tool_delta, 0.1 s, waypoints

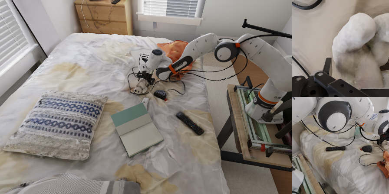R -19 939 1004, -29 95 12, 86 31 -41, 89. Camera 962, 0 74 67, 100 0 0

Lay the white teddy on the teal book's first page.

R501499498501500502501
